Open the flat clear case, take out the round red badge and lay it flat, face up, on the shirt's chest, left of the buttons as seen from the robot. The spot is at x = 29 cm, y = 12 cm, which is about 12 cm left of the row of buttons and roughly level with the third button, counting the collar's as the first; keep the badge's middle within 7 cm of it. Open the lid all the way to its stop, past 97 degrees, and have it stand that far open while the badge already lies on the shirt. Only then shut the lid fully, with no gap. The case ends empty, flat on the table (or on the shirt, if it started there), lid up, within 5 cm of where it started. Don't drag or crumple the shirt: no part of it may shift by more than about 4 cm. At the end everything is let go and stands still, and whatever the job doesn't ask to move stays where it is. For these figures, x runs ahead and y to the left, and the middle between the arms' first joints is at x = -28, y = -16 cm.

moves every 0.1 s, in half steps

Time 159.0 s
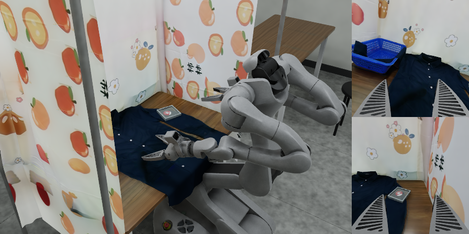C534 R539758693422533553556499583119e661722585 L466765584423540550543473586119e610718506

R478516513493500493500
R456532528486502488500
R442526539486502488500
R460508526493502493500
R461506528493502493500
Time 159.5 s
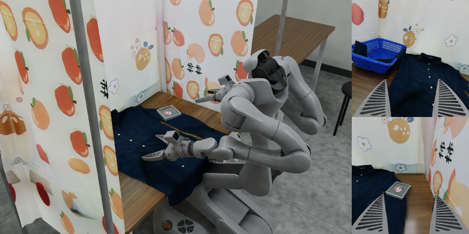C534 R531766698427546550557502582119e647744598 L466765584423540550543473586119e610718506

R452524529488502489500
R439524538486502488500
R457508526493500493500
R456512521497502500500
R470514509494502495500
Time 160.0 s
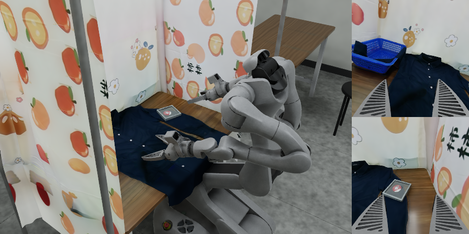C534 R521771704430554548558504581119e627758613 L466765584423540550543473586119e610718506

R465524517489504488500e496528672
R461530520487504485500e489526706
R454544518491514484500e498522670
R449556511495524486500e497514617
R457556508499526488500e493508571
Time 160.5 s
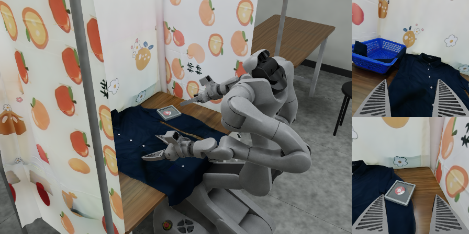C534 R510777704434557549563505578119e626761626 L466765584423540550543473586119e610718506

R460566492503532493500e498502511
R458560478509532499500
R466540475510524503500
R470528482509520506500e484494443
R473526482508516504500e477492436
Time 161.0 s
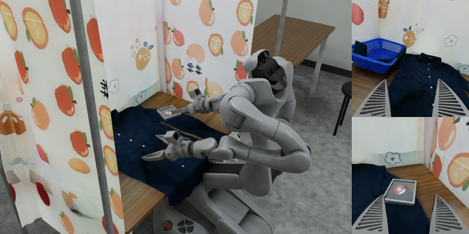C534 R501787700447552567578499562119e624761621 L466765584423540550543473586119e610718506

R473528472503512505500
R479524481502512503500
R485518489502510503500e477488453
R488508494502506503500e479486449
R491514484498504501500
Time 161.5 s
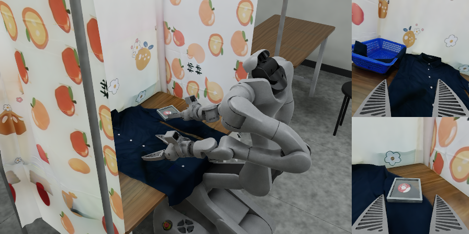C534 R497792696451548573583500556119e619758610 L466765584423540550543473586119e610718506

R491512487500504500500
R491510491501504502500
R492506496502506503500e483486465
R494504495e483486465
R495510489e493496490 Le500500500
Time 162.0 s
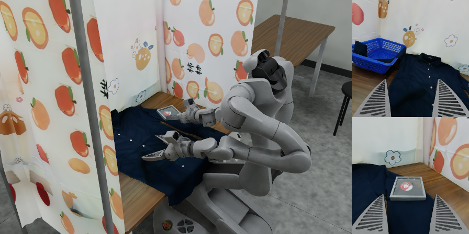C534 R495793695453547575585500553119e616757605 L466765584423540550543473586119e610718506

R497508495500502500500
R495504496
R496500498
hold
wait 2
R488508511
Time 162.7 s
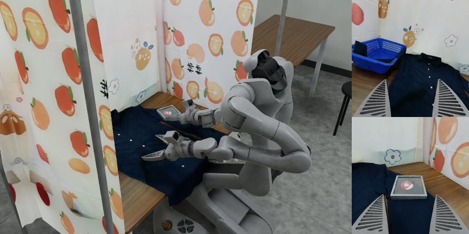C534 R494795694454547575585500552119e615757606 L466765584423540550543473586119e610718506

R480520524
R479522529 Le482494464
R480516524 Le475490451
R484512519e475496493
R487512516e475492486
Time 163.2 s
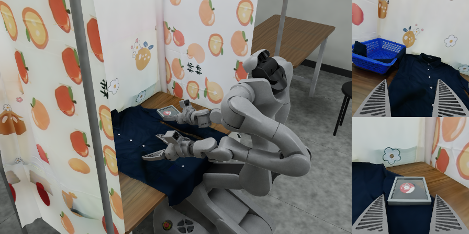C534 R490798700454546576585500552119e610758608 L466764584424540551543473586119e607717501

R492512510 Le476490458
R496510508 Le469488449
R497504510
R496504508
R498502504
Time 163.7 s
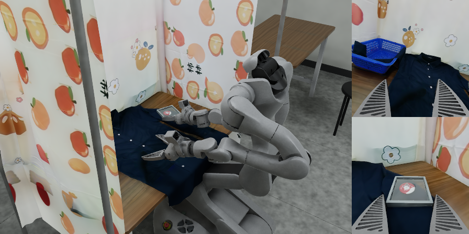C534 R489800702454547575585500552119e608757607 L466765584424540551543474586119e605716496

Le483494475
R500502503500502500495 Le484494477
R500502503500502500495
R501500502500502500494
R501500502500500500495
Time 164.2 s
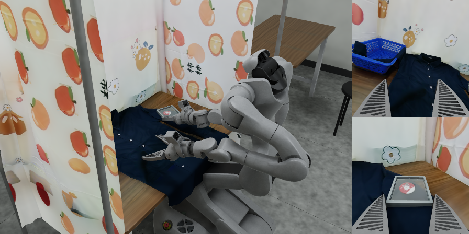C534 R489800702454547576586500552116e608757607 L466765584424540551543473586119e603716494

R501500502500500500495
R503496500500498500507
R503492500500494500500
R506492498500488500500
R508494497500482500500 Le487494482
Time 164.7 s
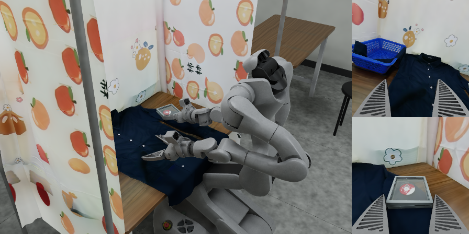C534 R489798702451546574583500555116e610758608 L466765584424540550543473586119e603716493

R510498498500478500500 Le486494480
R513502498500476497500e549506521
R513504498500474497500e550506526
R515504497499474498500
R513506498500476500500 L502508530498514501500
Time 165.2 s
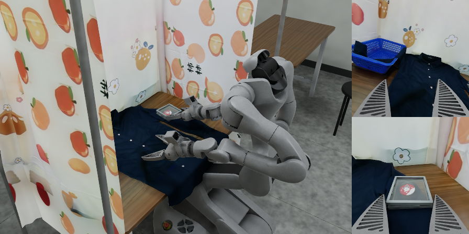C534 R492797702436546561569500573116e623760616 L466765585424540551544474586119e600716491

R510506498502478499500 L505516560495526503500
R508506497502484499500 L505512560496524505500e439534469
R507508495499488498500 L504510561496526505500e432534470
R507510495499486498500 L502514569496530505500
R505508497500488500500 L504512561498526504500
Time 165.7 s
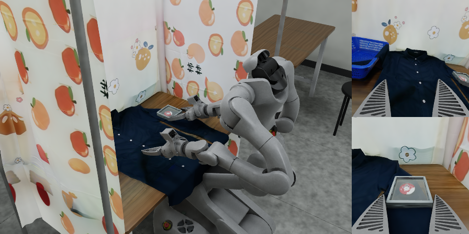C534 R493798702428546552559500581116e630760622 L467769599436540566563478575119e585724485

R503508498500492500500 L504510561496526505500
R502510496 L505514570495530503500
R503510498500496500500 L503510559495526503500
R502508496500496500514 L500510559496526505500
R500504497 L504514568496530505500
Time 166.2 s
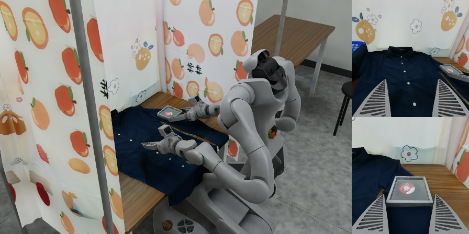C534 R494799702426546550556499583116e633760624 L468772613449541576577482561119e570732483

R500504497 L501510558496526505500
R514494488 L504508561496526505500
R527484479 L508514570496530505500
R525484480 L503510557496524505500
R521488485508500494500 L499510557495526506500
